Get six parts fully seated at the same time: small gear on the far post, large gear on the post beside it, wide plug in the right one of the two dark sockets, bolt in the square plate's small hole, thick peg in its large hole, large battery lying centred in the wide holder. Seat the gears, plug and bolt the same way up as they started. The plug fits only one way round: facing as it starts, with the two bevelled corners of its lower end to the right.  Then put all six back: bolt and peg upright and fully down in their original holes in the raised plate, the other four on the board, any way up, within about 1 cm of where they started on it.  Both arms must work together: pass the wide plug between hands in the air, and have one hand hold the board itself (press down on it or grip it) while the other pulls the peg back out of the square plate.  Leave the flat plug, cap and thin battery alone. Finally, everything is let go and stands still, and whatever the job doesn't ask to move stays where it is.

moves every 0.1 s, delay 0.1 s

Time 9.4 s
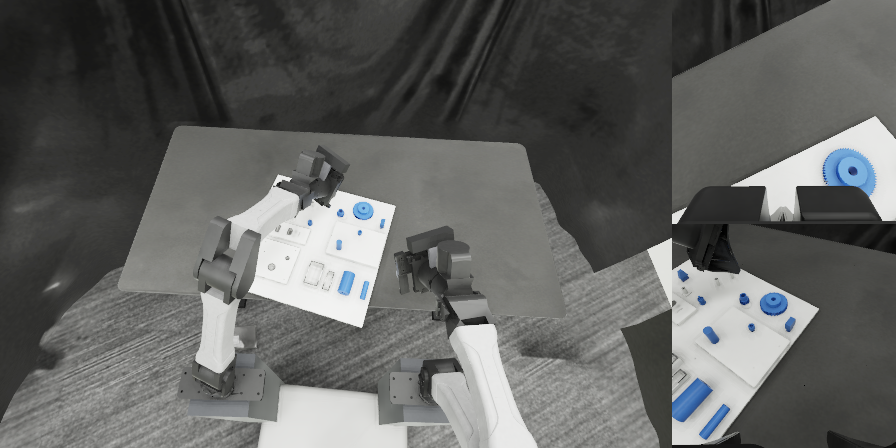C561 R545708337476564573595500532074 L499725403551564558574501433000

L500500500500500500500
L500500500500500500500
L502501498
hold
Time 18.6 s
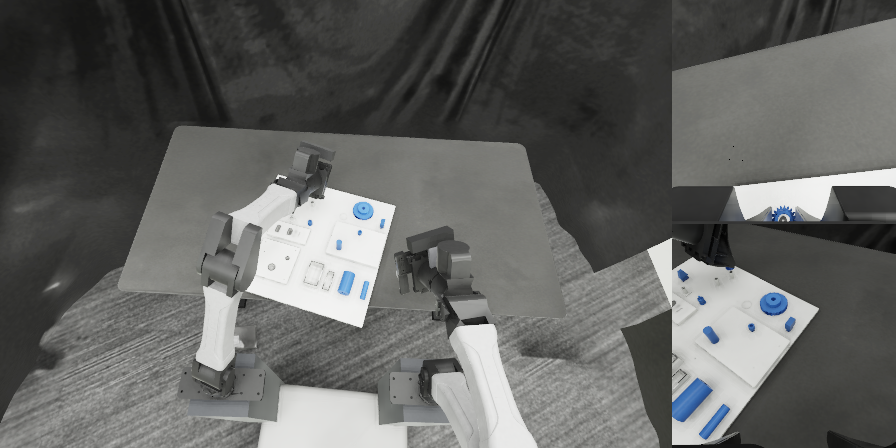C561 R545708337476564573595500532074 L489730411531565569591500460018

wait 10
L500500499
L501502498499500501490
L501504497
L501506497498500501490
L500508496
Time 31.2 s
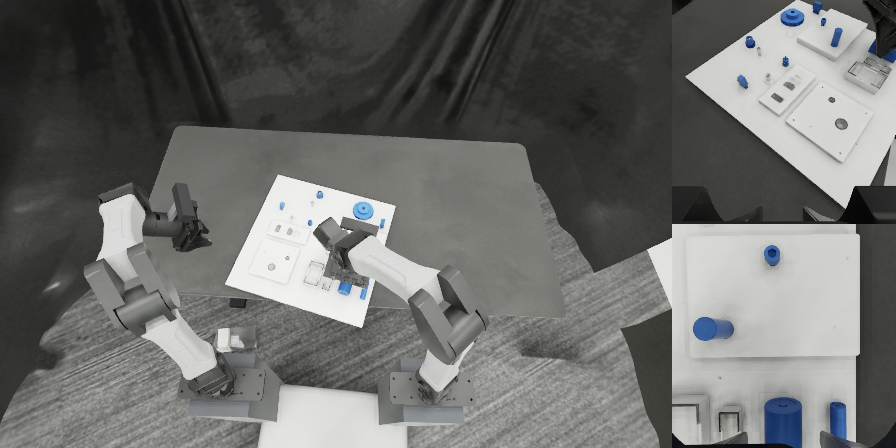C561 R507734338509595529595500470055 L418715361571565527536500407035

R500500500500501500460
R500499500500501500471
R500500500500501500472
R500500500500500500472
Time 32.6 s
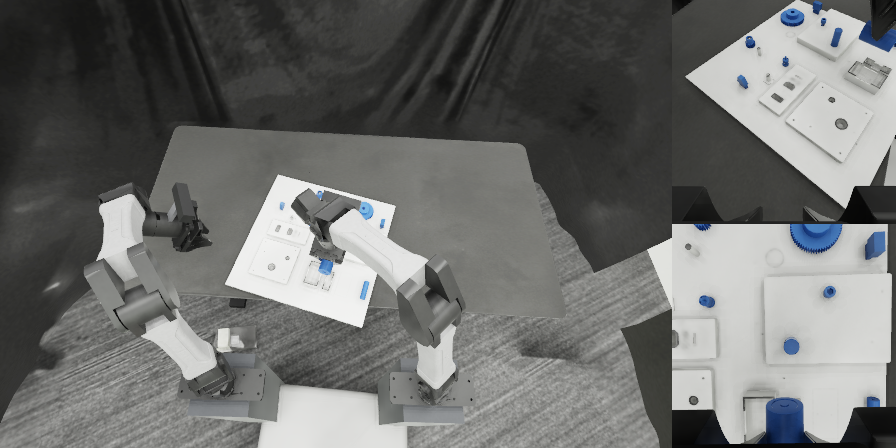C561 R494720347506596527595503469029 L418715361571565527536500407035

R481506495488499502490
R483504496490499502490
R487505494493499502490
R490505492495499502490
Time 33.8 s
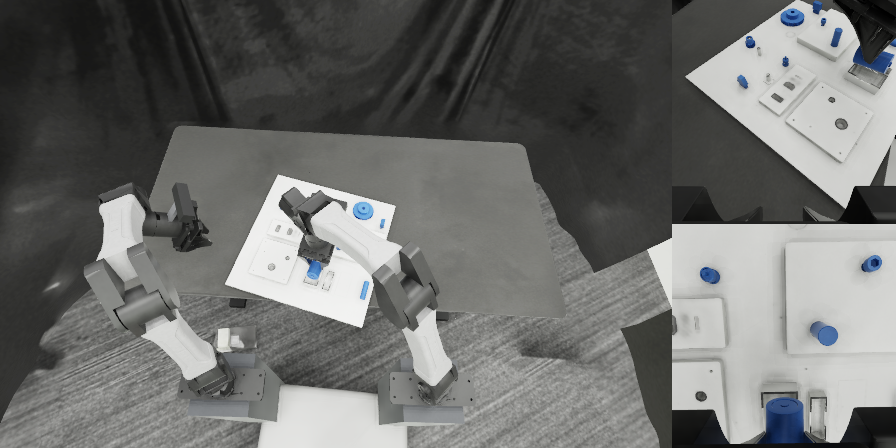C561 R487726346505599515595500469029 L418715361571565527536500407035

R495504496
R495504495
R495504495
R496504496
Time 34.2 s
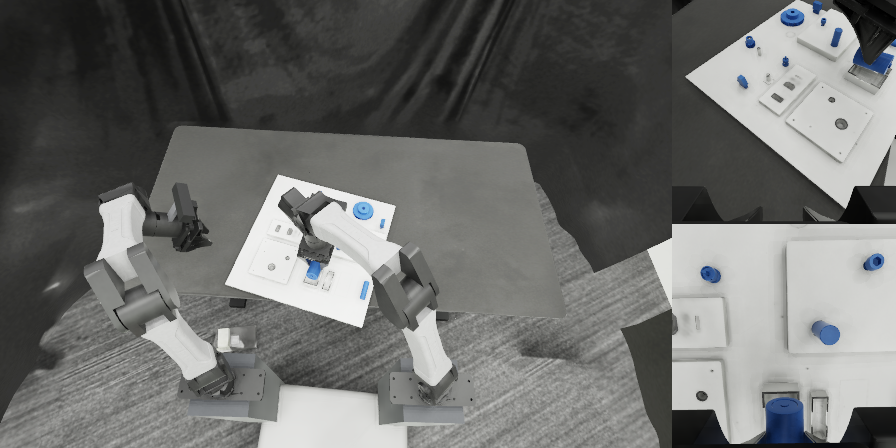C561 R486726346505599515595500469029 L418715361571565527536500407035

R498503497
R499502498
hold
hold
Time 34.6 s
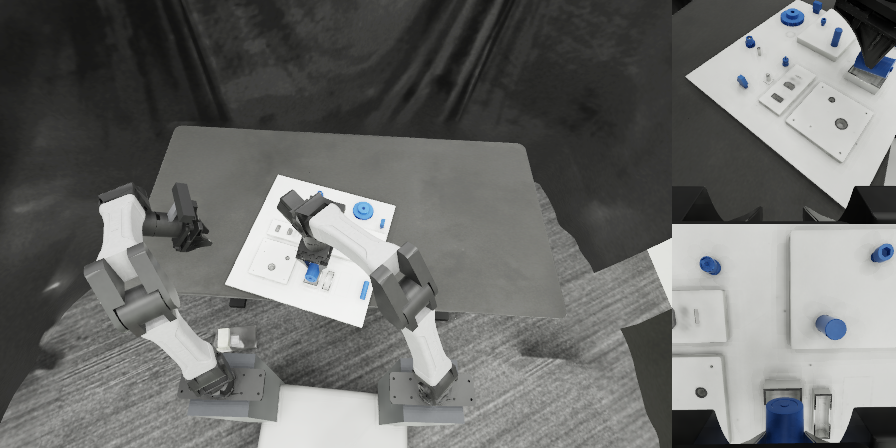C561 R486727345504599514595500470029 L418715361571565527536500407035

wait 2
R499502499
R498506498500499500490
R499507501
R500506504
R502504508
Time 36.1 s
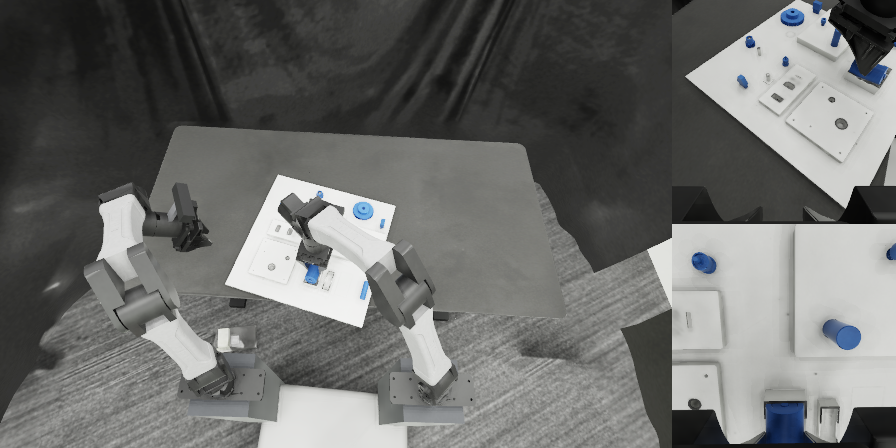C561 R485732345504599513595500470029 L418715361571565527536500407035

R501495505507500499490
R501494505508500499490
R502494505508500499490
R501494505508501499490
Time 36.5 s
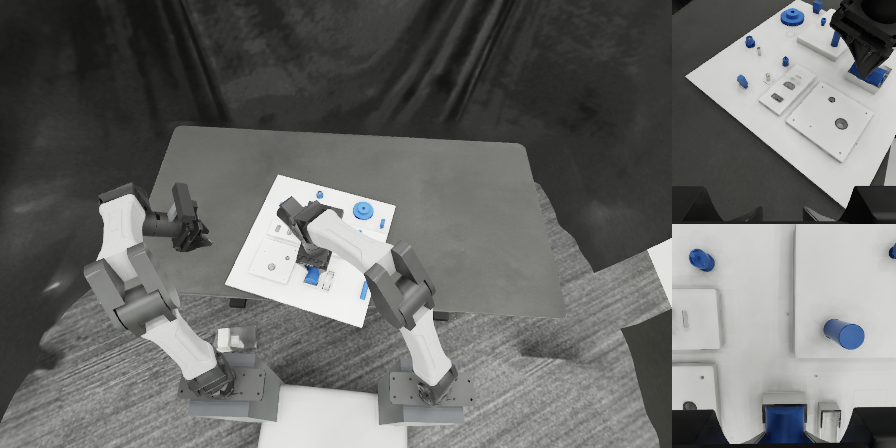C561 R485733345506599516596499471029 L418715361571565527536500407035

R501495504508501499490
R501495504508501499490
R501496504508500499490
R501498503507500499490
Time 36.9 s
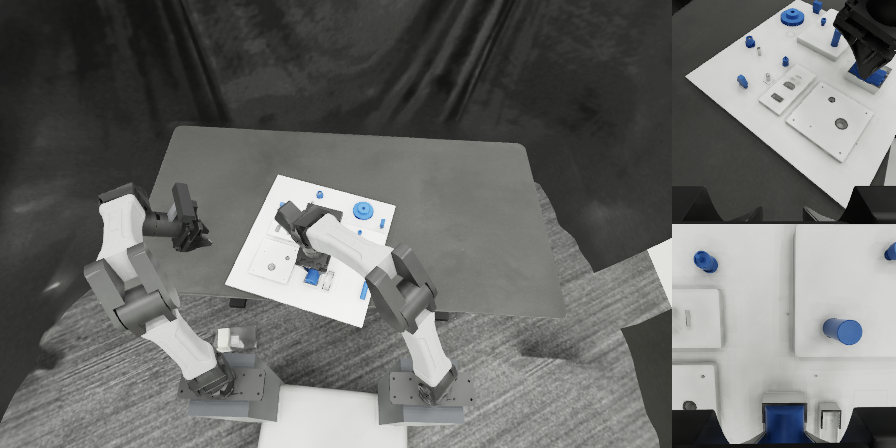C561 R485733345507598521596500471029 L418715361571565527536500407035

R500499503507501499490
R500501502507501499490
R500503501506501499490
R500502501505501500490
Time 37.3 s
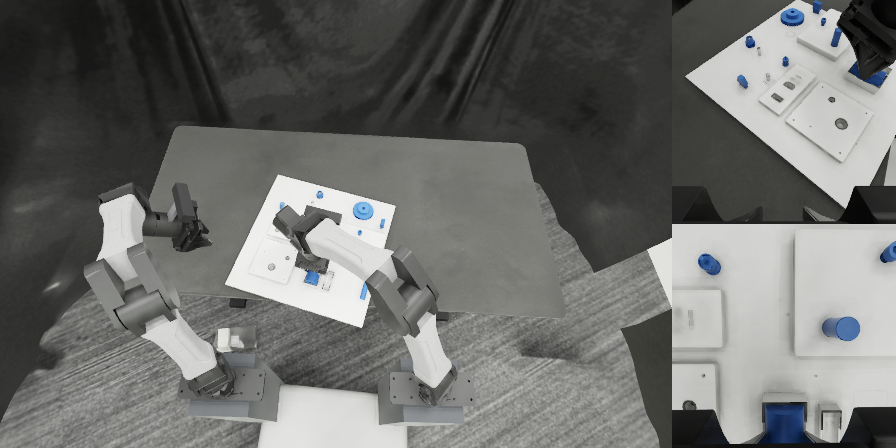C561 R485734345508596526596500471029 L418715361571565527536500407035

R500502501
hold
R500502501
hold
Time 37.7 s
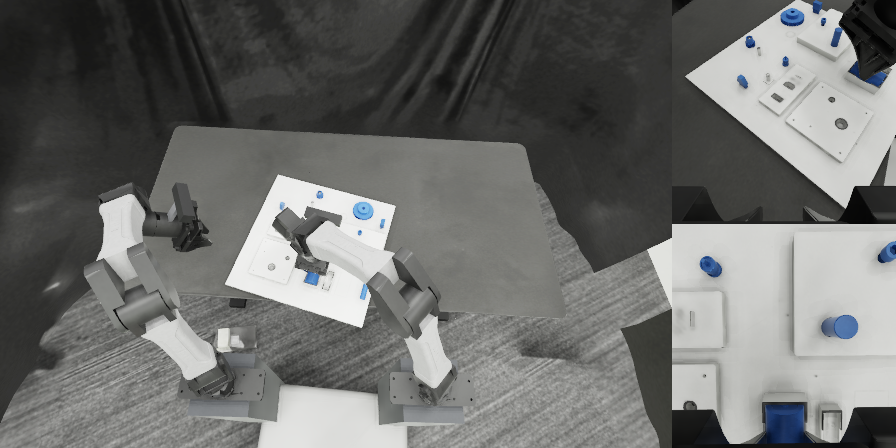C561 R485734345508596528596501470029 L418715361571565527536500407035

hold
hold
hold
hold
hold
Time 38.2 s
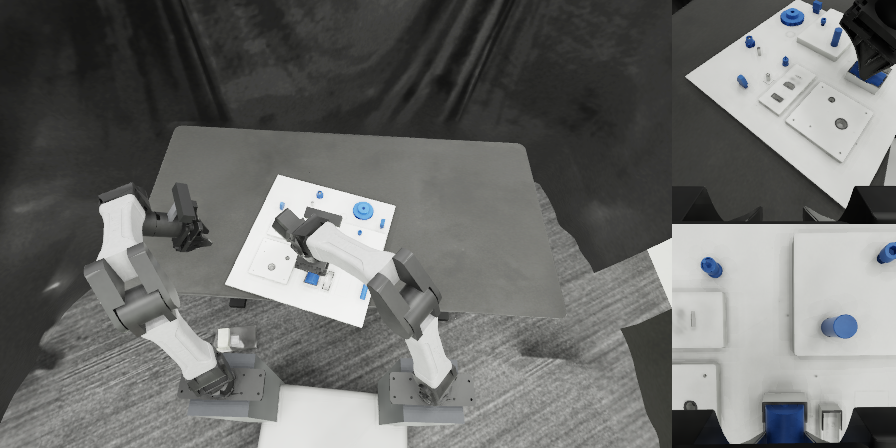C561 R485734345508595529596501470029 L418715361571565527536500407035

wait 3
R500501501500500500521 L509500502501498500495
R500502501500500500521 L518500503502496499495
R500496501500500500520 L531497506503493498500
R505490499 L540490512506491498500
R506486496497500498500 L541486517508489497500
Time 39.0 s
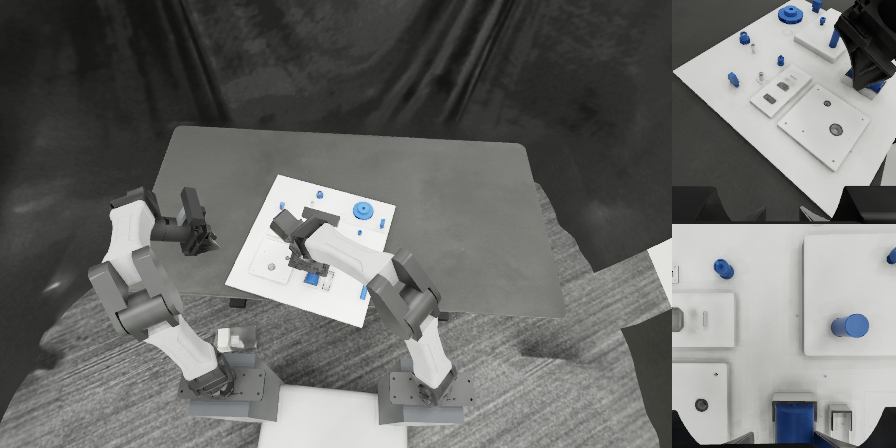C561 R484734345506595531596503471049 L424718359570566527540496408029

R506477498 L541486520509487496500
R505469500 L541487522508486495500
R504462501 L543487522508486494500
R504467501 L530487521507489496500
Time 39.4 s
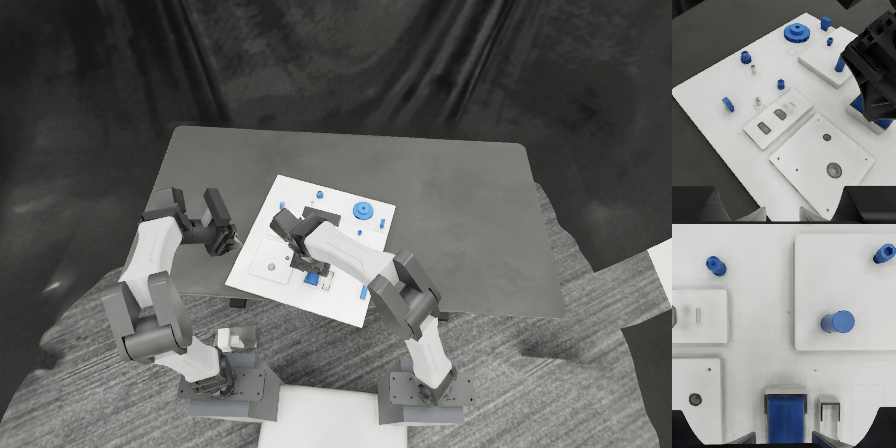C561 R485731344509595529596500471048 L438718361568563536548498412029

R513464499501499501500 L528486521507488496500
R521460498 L530487521507487496500
R528454499503499501500 L537488518507486496500
R524460499503499501500 L531487515507489497500
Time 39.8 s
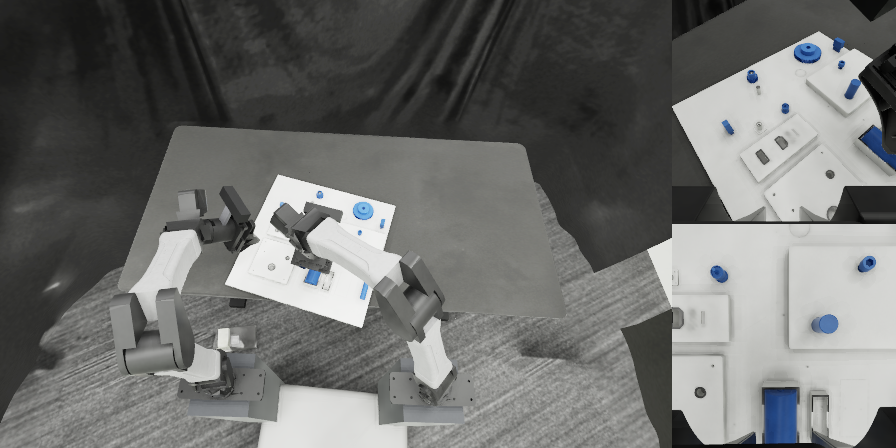C561 R487725344509595529596500471048 L449718364566560544555500417029

R529470496504495500500 L530485518507487496500
R534479493506492499500 L531485520508486496500
R540482493508489498500 L537486519508485496500
R529479501509491500500 L531487514507489496500
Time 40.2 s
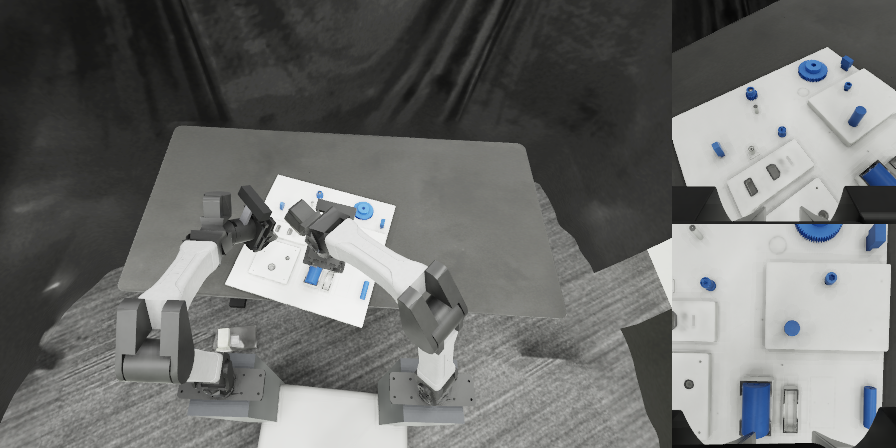C561 R496720341508595531597501474048 L461718366563558552563501422029

R524477507513490502500 L529485516507487495500
R525479508514489502500 L530485517507486495500
R533482504514488501500 L538486517507485495500
R525482506512490500500 L532489512506489495500
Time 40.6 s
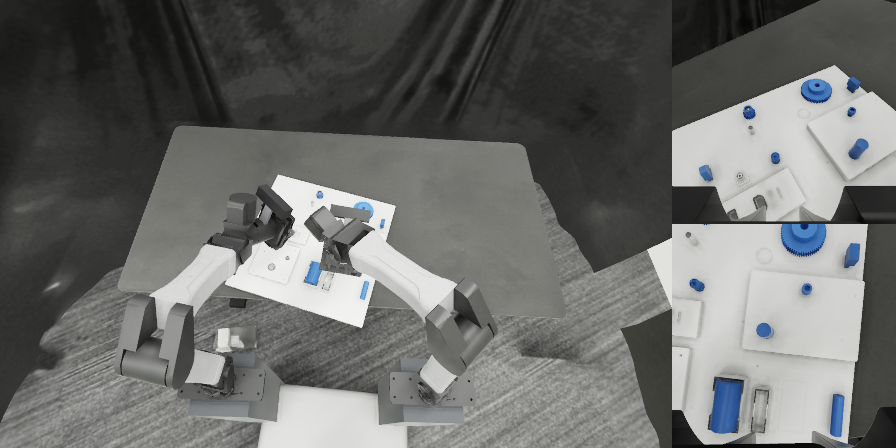C561 R505718339504592539599503483048 L472716369559554560570503428029

R524481508513489501500 L530493513504488495500
R524482507514488501500 L530496515504486495500
R532483504515487500500 L536497515504485495500
R525482504512490500500 L532494512504490496500
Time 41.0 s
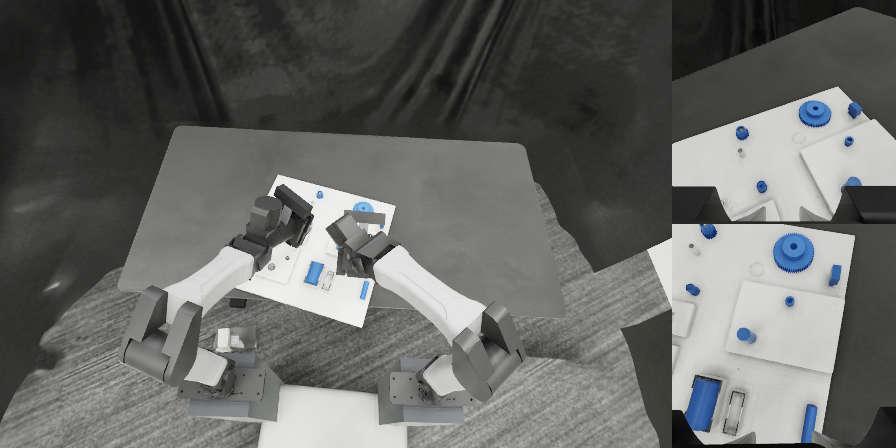C561 R514717339500588548600504493048 L482716371554551567576504435029

R522480505512489501500 L532488516505489495500
R523482505513487501500 L535482520507487494500
R530485501513486501500 L542482522508486493500
R522485501510488500500 L536485514506490494500
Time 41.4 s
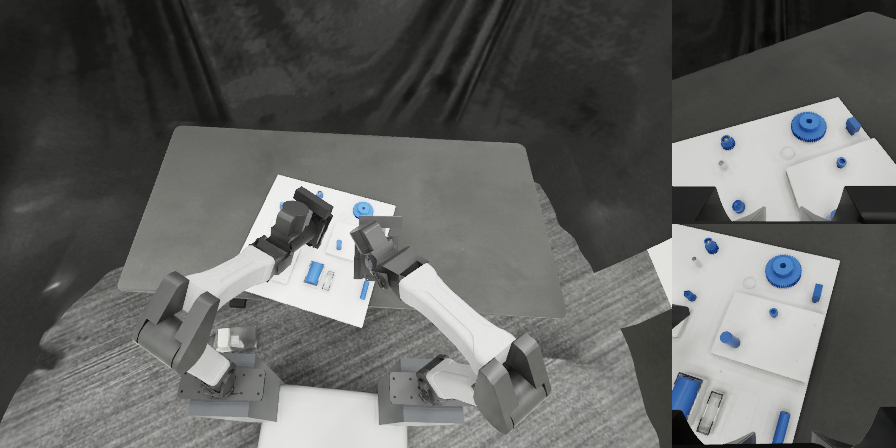C561 R523715338495582556600504502048 L493717373549549572581505442029

R520483502511487500500 L534487514505489494500
R521484502512485500500 L534487516505487494500
R529486498513485500500 L542487518506486493500
R522486499511487500500 L535488512506490494500
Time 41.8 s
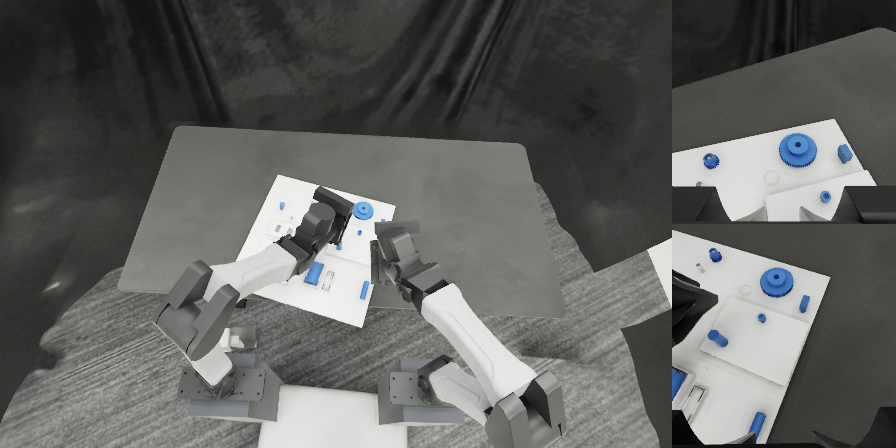C561 R532713338490577563599504511048 L504716375543545578586505450029

R518485500511486500500 L534491511505490494500
R517486500510485500500 L534494513505488494500
R522487498511485500500 L540496516505487494500
R518487498510487499500 L541506511505489494500
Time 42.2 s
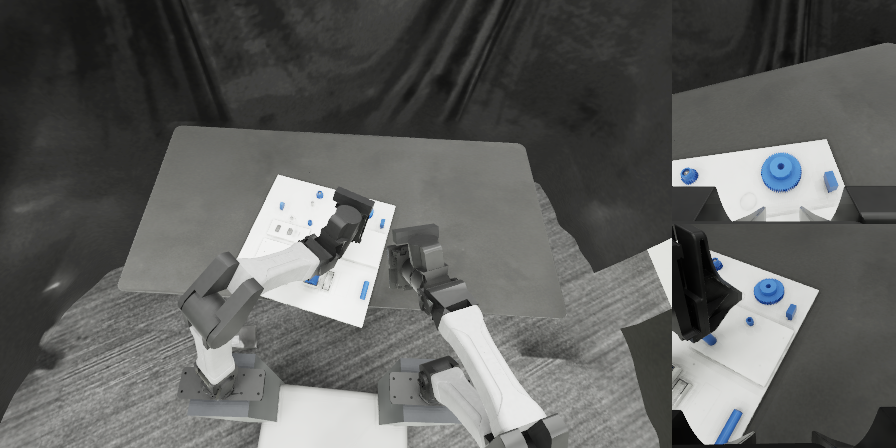C561 R541712337484571569598503519048 L515717378537541583591504458029

R509487498508487499500 L535512508504490494500
R503489499506488499500 L527515509504491495500
R502491499505490500500 L521513510504492495500
R501492499505493500500 L519507509504493495500
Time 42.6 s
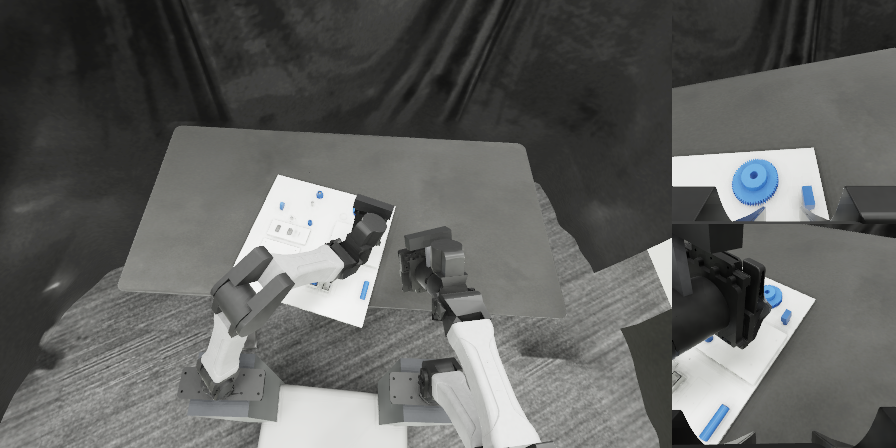C561 R545710337479567571596502527048 L525724379530539587594504465029

R499492500504495500500 L518501507504495494500
R498491500504496499500 L518498506504497494500
R500490501503497499500 L517498505503498495500
R500491501503498500500 L516499505503498495500
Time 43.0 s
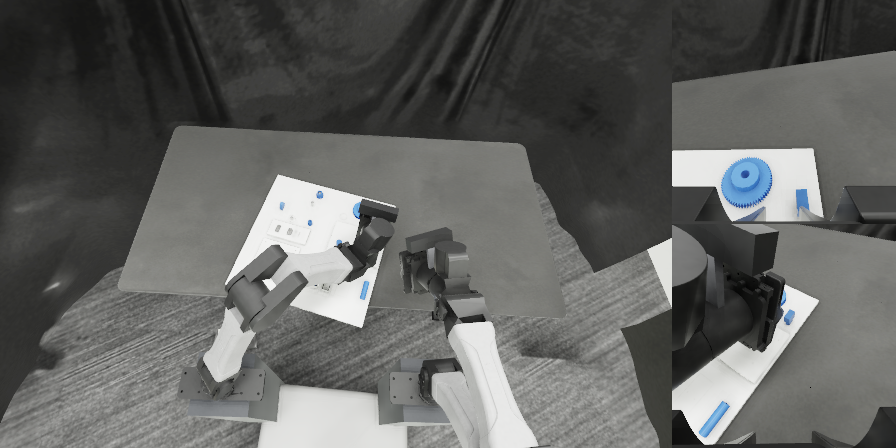C561 R545710336477566571595502530048 L528727381527537589595503470029

R500491501503498500500 L515501503502499496500
R500492501 L515501502502499496500
R501494501 L515502502502500497500
R501495501 L514500502502500497500
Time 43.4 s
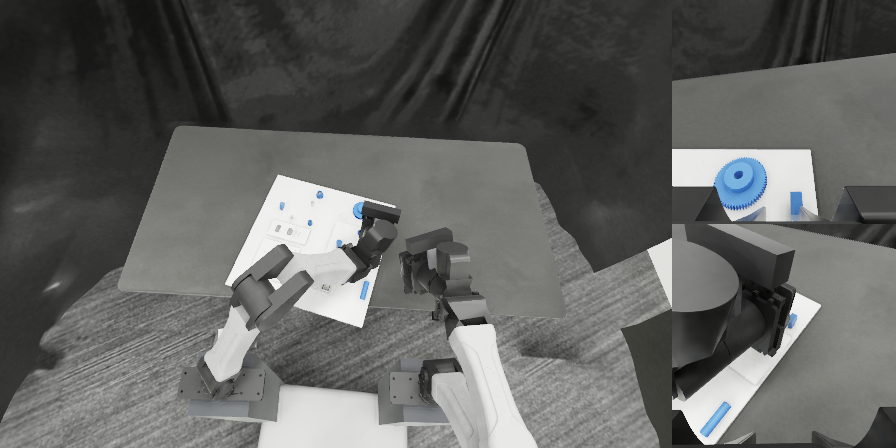C561 R545709336475565572595501532048 L530729381526536590596503472029

R501496501 L512498502502500497500
R500497500 L510496502502500497500
L510494502502500497500
R500502499 L510495502501500497500
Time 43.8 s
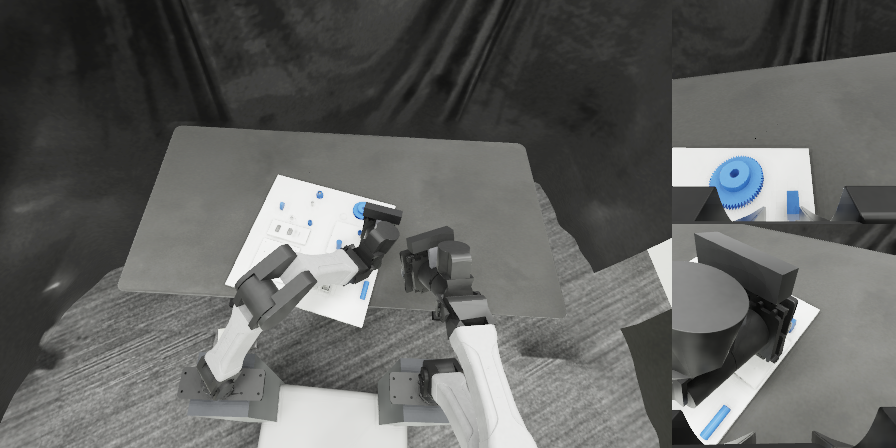C561 R545708337475564573595500532048 L531730381525535590596503472029

R500502499 L510495502501501497500
R500502499 L509496501
R500502499 L505500500
R500502499 L502502500
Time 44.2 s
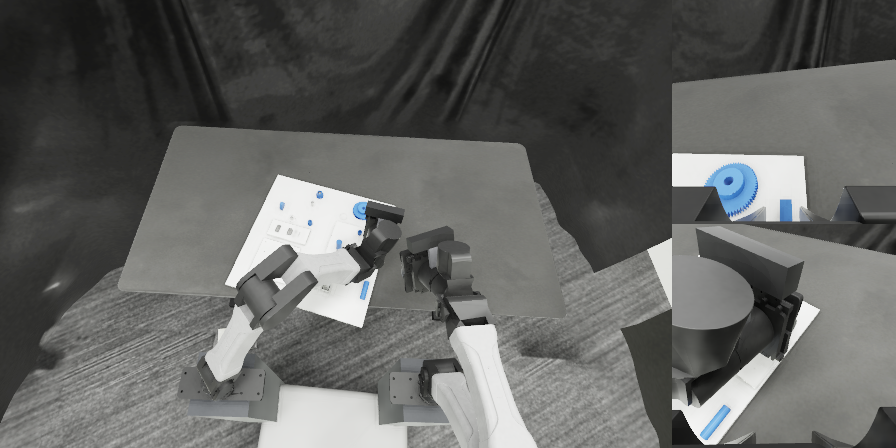C561 R545708337475564573595500532048 L533728382526534591596501472029

L501502499
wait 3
L501503503
L501505506
L501506507
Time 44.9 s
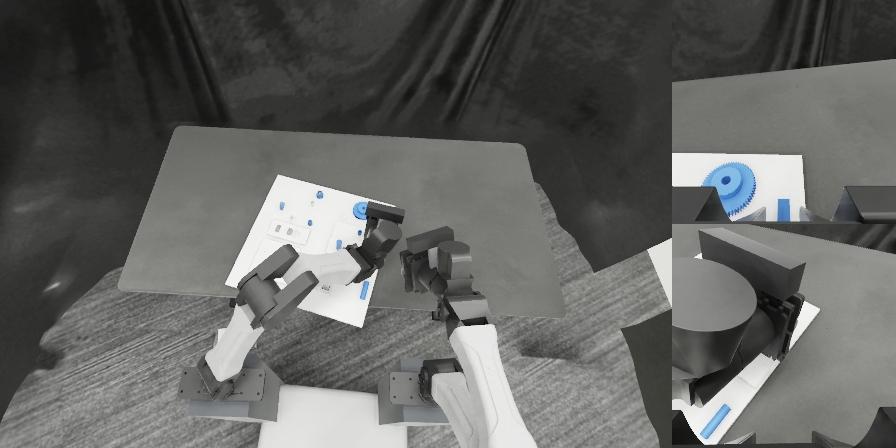C561 R545708337475564573595500532048 L534729382527534590596501472029

L500507508
L500506507
L499505508
L498505509
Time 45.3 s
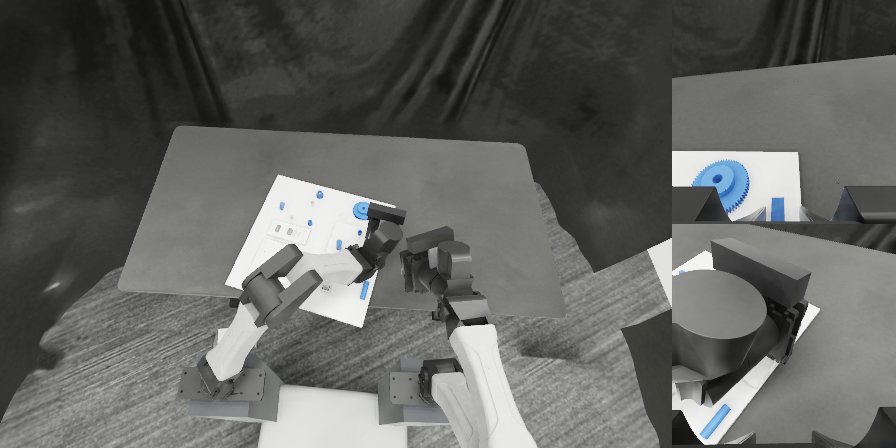C561 R545708337475564573595500532048 L535732382528534590596500471029

L497506509
L497503508
L496501507
L497499506
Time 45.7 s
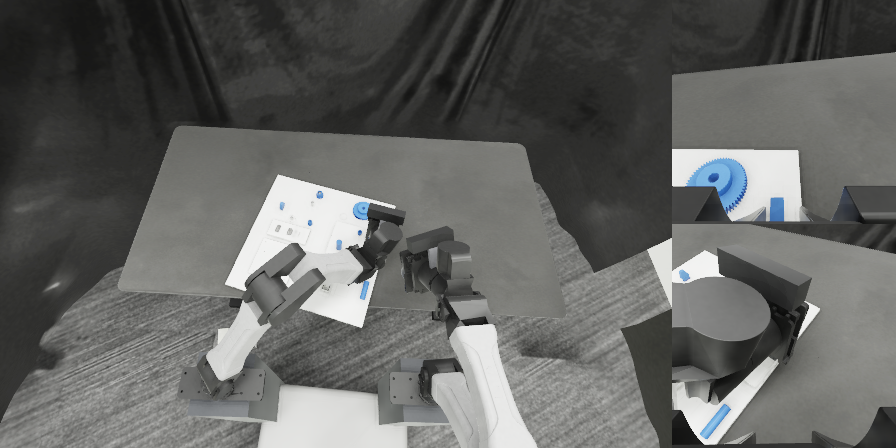C561 R545708337475564573595500532048 L535734383528534590596500470029

L497498506
L497498506
L496499506
L496500505
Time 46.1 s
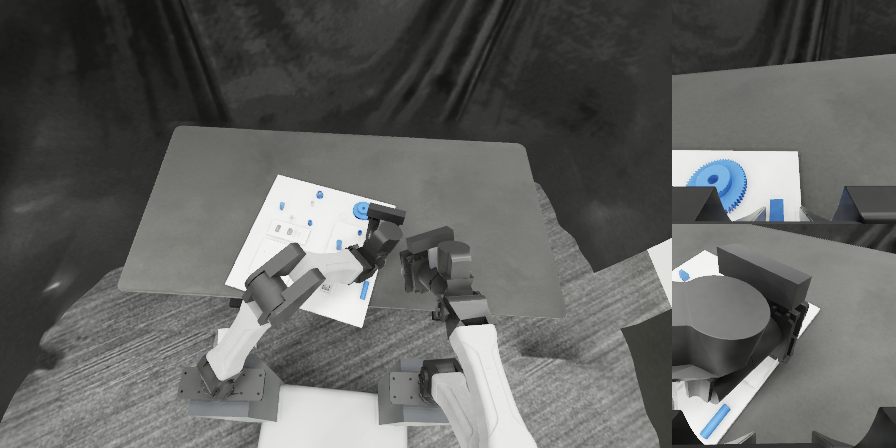C561 R545708337475564573595500532048 L535733384528534590596500471029

L497501503
hold
hold
hold
